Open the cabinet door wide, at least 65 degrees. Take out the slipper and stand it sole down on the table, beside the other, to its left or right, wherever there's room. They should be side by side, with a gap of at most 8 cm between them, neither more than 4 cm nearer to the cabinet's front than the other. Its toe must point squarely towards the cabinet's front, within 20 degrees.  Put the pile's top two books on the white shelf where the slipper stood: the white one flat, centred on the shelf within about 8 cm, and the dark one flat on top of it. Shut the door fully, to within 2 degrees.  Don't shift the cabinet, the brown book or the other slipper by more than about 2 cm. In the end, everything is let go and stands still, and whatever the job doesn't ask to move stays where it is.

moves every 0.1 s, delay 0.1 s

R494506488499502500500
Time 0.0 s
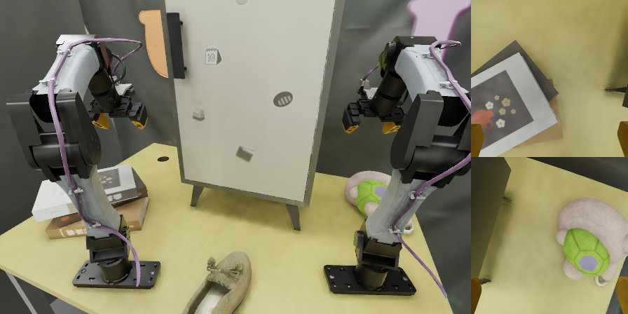C528 R595568417502590544600499496093 L417568425503588547600499497093

R487512476497504499500
R482515465497506499500
R486506471500506498500
R489506470501507498494
R488512469500508498494
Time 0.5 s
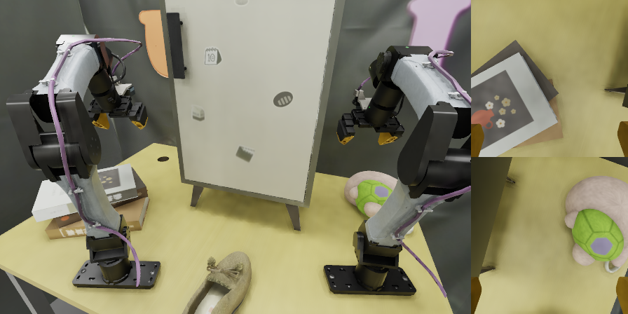C528 R589573408504591541600499494091 L417568425503588547600499497093

R484518463499508499500
R490511472501507499500
R491510473502507499500
R490515471502507500500
R486522466501506501500
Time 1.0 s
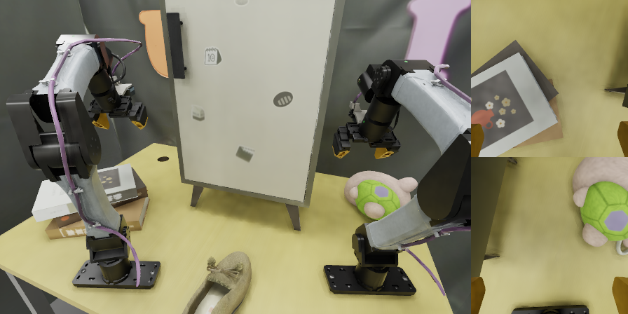C528 R582581396505592539600498493088 L417568425503588547600499497093

R492514474502507501500
R492513476503507502492
R490517475503507503492
R487524470502505504500
R486521470504506507500
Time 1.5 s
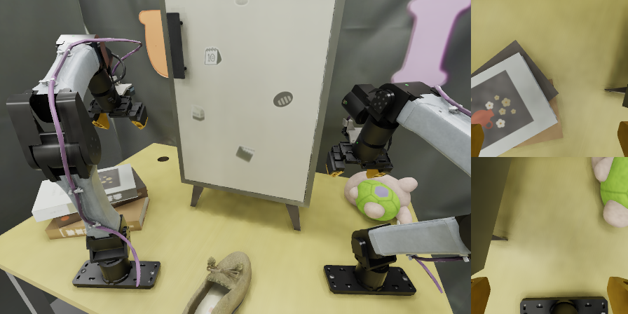C528 R574589385500591541600502495080 L417568425503588547600499497093

R486520472505508510500
R485517475504508512494
R485514478503510514494
R486507482502511515494
R485503484501511517500
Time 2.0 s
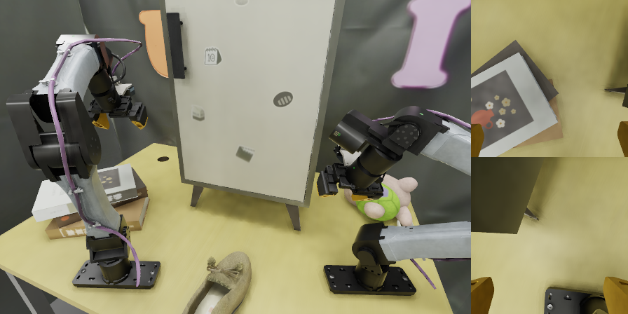C528 R562596373481587545598519504074 L417568425503588547600499497093

R483497486501510518495
R479492486502509520500
R475486488503507520494
R473482491504507519500
R476481497505508517500
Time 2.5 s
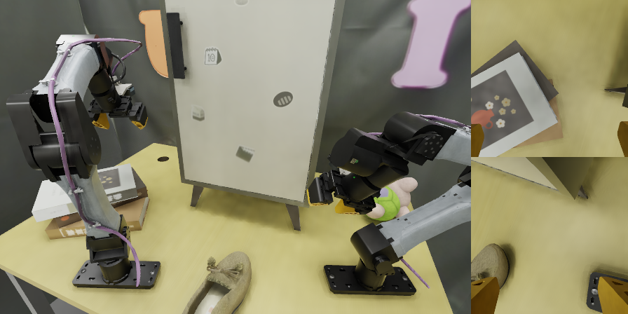C528 R551594364460582541591540510065 L417568425503588547600499497093

R466470497510505519500
R456460496513501522500
R450450499519500522494
R448445503522500521494
R450443509526501517494
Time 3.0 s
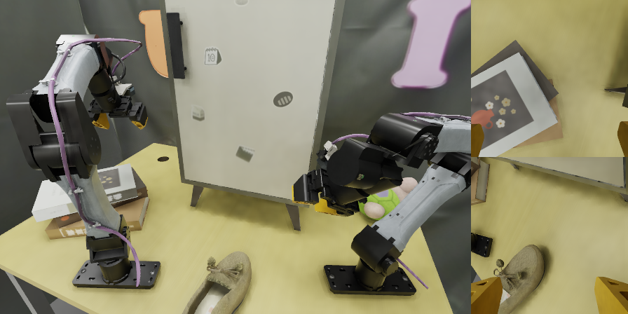C528 R535586360446568550583552519060 L417568425503588547600499497093

R452443512528501514500
R455443516530503510500
R457442520531504507500
R459441524531507504500
R461441526531508502500
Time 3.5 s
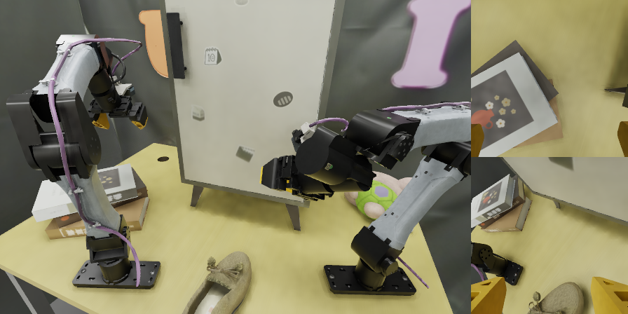C528 R516574363443546568581547536057 L417568425503588547600499497093

R463441527530509501495
R464440529530511500495
R463439530529513498500
R462437530528514497500
R463435530525516498500
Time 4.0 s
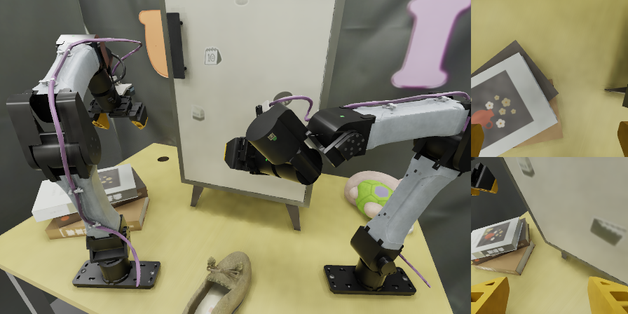C528 R499560373452523585587528541052 L417568425503588547600499497093

R464435530523516499500
R467435528521516500500
R469437527519516500500
R471438525516515501500
R473439523514514502500
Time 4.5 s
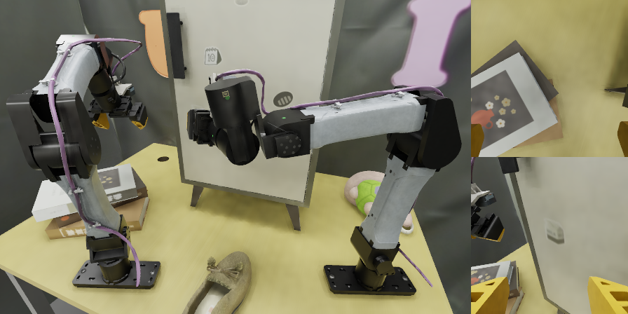C528 R482544384467502594594513532052 L417568425503588547600499497093

R477442521513513502500
R480446520513512502500
R482451518514511501500
R484454518516510500500
R487457516518511499500
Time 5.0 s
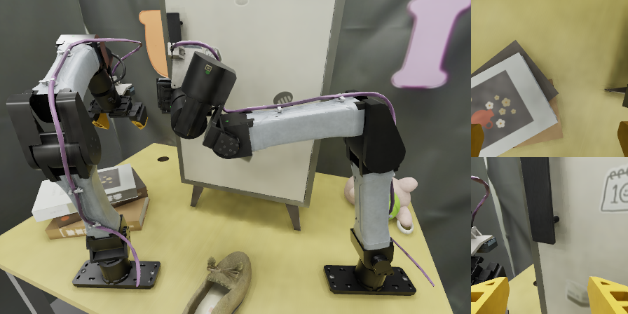C528 R469529392481487597598508520052 L417568425503588547600499497093

R489458514521511497500
R493461511523512496500
R497465509525513493500
R502473504520510494500
R504479501514506494500
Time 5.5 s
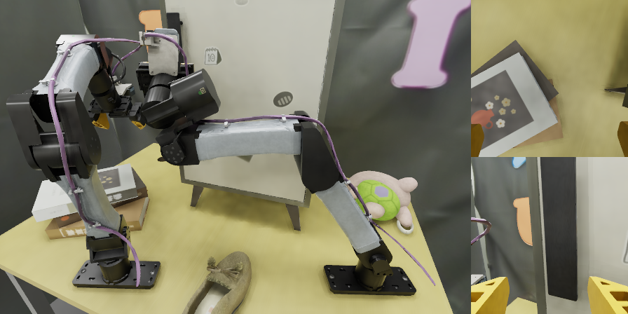C528 R464521399495468595600504507052 L417568425503588547600499497093

R504483498510503496500
R502485497508501497500
R500487497507500498500
R498488498506500498500
R498490499505500498500
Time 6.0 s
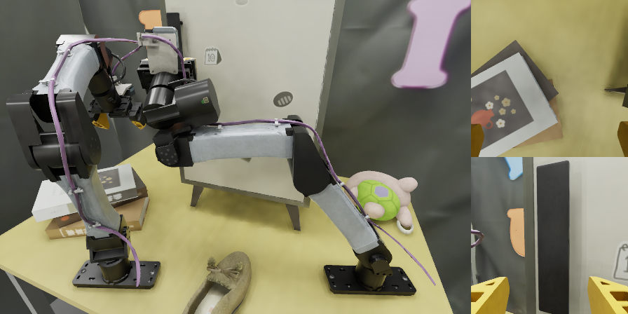C528 R465518398496463593600501505052 L417568425503588547600499497093

R497494500503500499500
R495501500
R494504501
R495505501
R497503501
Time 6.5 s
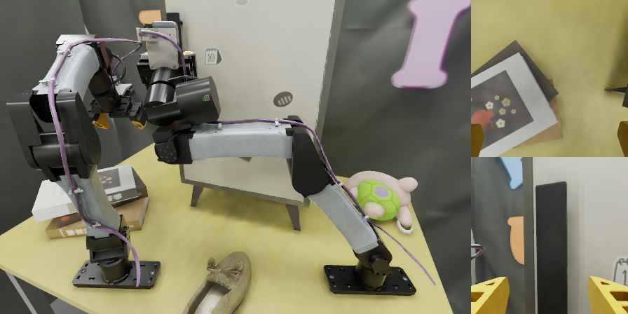C528 R465516398496459591600501505052 L417568425503588547600499497093

R498502501
R498502500
R498502500
R498502500
R498502500
R499501500
hold
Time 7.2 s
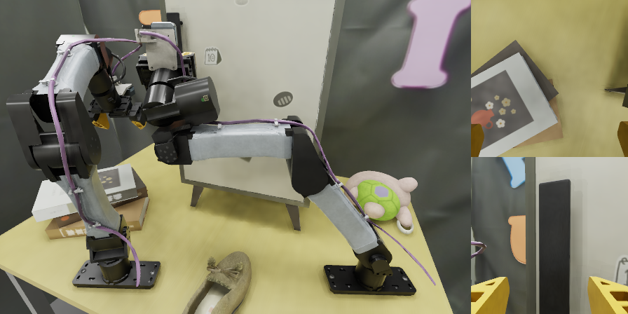C528 R465516398496460591600500505052 L417568425503588547600499497093

hold
hold
hold
R501501509
R501501518
R501501526
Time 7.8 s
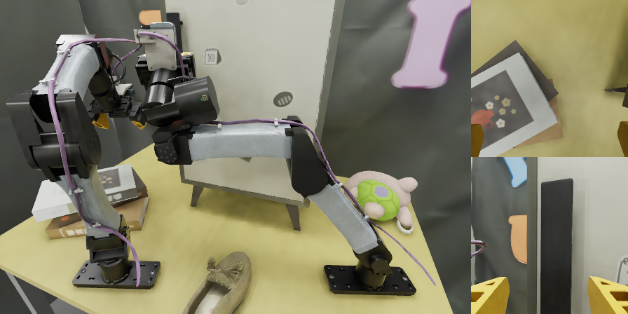C528 R464516400496460592600499504052 L417568425503588547600499497093

R502500529
R504496521
R505491511501498502500
R507487501502497504500
R508485498502497504500
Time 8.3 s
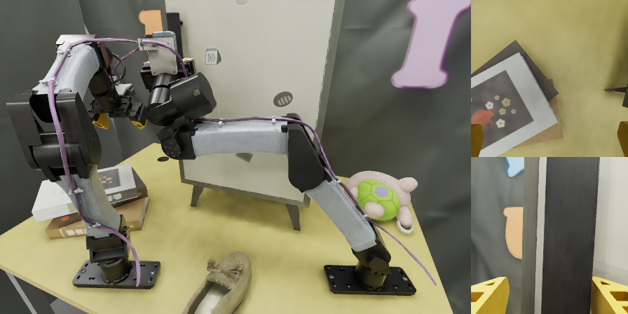C528 R463520409497462592600497502052 L417568425503588547600499497093

R509485498502498503500
R509485498502498502500
R509485498502498501460
R509485498502498501460
R501486497504498498465
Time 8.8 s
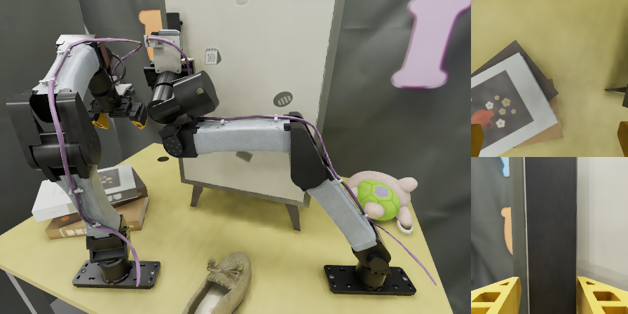C528 R466520409499465594600502502030 L417568425503588547600499497093

R498487496505498498471
R498487496505498498471
R498487496505498498471
R496488487505495498490
R494489478505491498490
R493489470505488498490
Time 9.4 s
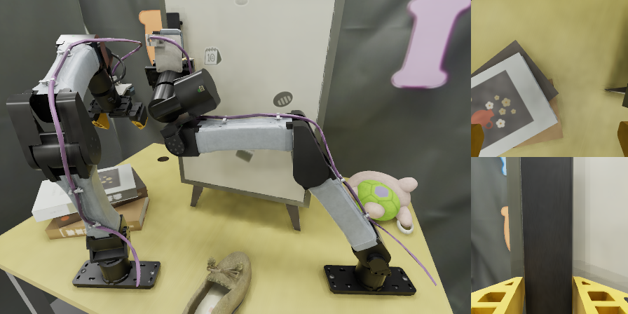C528 R466520409497464593600501504030 L417568425503588547600499497093

R494490464505487499490
R494491456504485500490
R495493451504483500490
R497493455503485500490
R499494453503484500490
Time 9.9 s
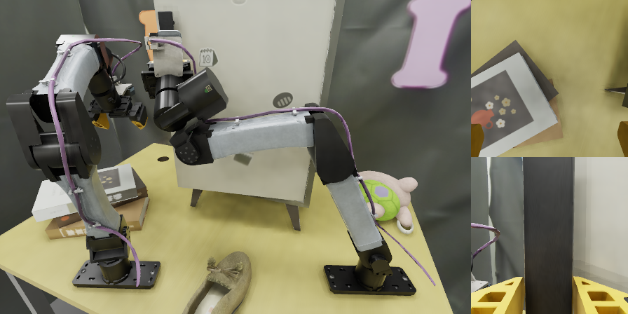C528 R463520395480463590597501522030 L417568425503588547600499497093

R502495453503484500490
R503496450503483500490
R506496449502483500490
R508495451501484500490
R509495452501484500490
